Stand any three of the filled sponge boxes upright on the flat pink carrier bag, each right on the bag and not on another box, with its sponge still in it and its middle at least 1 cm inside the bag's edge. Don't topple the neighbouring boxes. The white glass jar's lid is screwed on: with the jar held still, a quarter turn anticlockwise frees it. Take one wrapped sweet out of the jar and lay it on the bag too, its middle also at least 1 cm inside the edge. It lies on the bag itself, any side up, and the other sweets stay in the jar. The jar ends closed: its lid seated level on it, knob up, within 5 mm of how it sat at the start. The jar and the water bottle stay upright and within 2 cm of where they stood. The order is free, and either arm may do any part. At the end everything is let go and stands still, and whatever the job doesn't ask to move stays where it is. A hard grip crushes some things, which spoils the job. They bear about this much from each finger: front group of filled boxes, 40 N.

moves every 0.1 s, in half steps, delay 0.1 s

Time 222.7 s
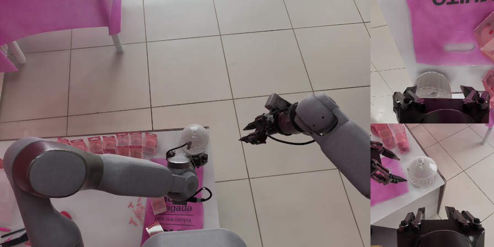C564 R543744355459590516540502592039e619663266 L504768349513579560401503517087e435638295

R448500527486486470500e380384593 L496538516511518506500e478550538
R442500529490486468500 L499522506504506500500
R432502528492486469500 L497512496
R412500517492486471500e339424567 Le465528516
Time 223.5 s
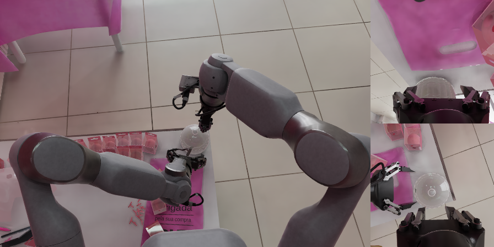C564 R513744361495600500522501598039e567634293 L504773351516577562403500524087e430649302

R463500501502494492500 Le455544517
R491498504 L501504498
R497498501
hold
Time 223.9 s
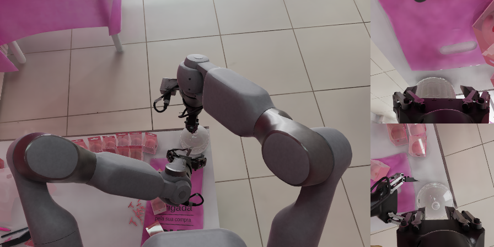C564 R506745361500600501519500598039e554631294 L504773351516577562403500524087e426652303

Re492496498
Re492496498
hold
hold
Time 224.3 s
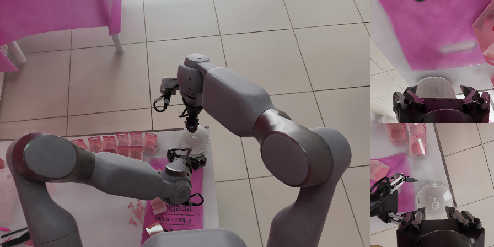C564 R506744361500600501519499598039e553631293 L504773351516577562403500524087e425653303

hold
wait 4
R502514501 L508504506
R505528503 L516508513
R510540498 L517508515e494532515
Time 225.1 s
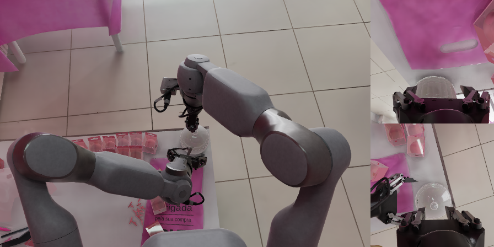C564 R506746362500600502519498598039e553631294 L504773352515577562403500524087e425654304

R510540498e485506508 L513508514e485538517
R506534497e478502504 L509506514
R505528498 L509502514
R503526499 L506500514
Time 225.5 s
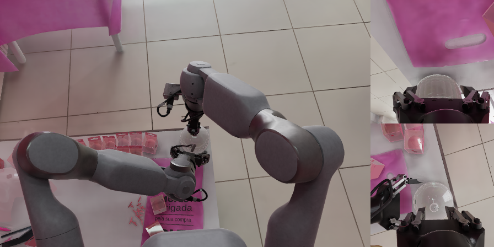C564 R507753362500600501519499598039e551633295 L506774355515577562403500524087e424660307

R500526496 L507500513e482530509
R500516496 L505500507500502500483e480528508
R501506498 L502502501498500499483
R501502498 L501502498498500499484
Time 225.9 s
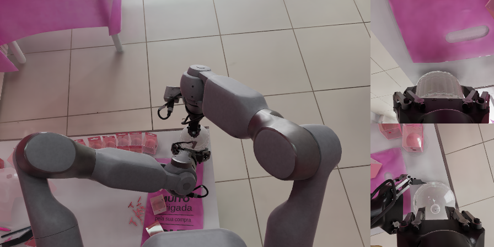C564 R508756362500600501519499598039e551634297 L507774358515577562403500524087e422663307

L501502498500500500484
L501502498500500500485
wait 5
R500502500498500499491
R500502500498500499491
R501500503500500500464
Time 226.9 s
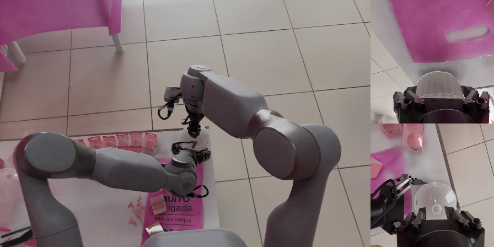C564 R508757361500600500519500598034e551634297 L507774358516577562403500524086e422663308

R499498502500500500468 Le490514502
R500498500500500500481 Le490514502
R498498499500500500484
R498498499500500500484
